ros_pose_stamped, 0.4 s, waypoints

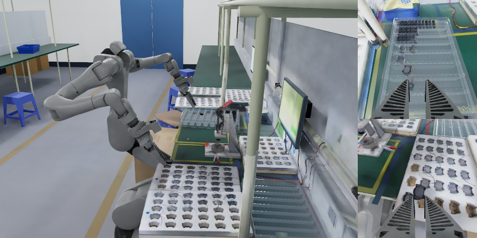R 317 -395 92, 54 10 -83, 18 -98 0, 25. L 411 479 112, 50 -5 -86, -10 -99 0, 40. Camera 539 -1765 818, -10 93 -34, 99 11 0
right_pose: {position: {x: 0.3165, y: -0.3953, z: 0.0919}, orientation: {x: -0.953, y: -0.088, z: -0.287, w: 0.026}}
right_gripper: {position: 0.0247}
left_pose: {position: {x: 0.4109, y: 0.4794, z: 0.1124}, orientation: {x: 0.964, y: -0.049, z: 0.262, w: 0.011}}
left_gripper: {position: 0.0397}

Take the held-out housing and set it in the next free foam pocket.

right_pose: {position: {x: 0.3101, y: -0.4057, z: 0.0824}, orientation: {x: -0.953, y: -0.079, z: -0.291, w: 0.023}}
right_gripper: {position: 0.0207}
left_pose: {position: {x: 0.4095, y: 0.4932, z: 0.1061}, orientation: {x: 0.964, y: -0.046, z: 0.260, w: 0.014}}
left_gripper: {position: 0.0401}
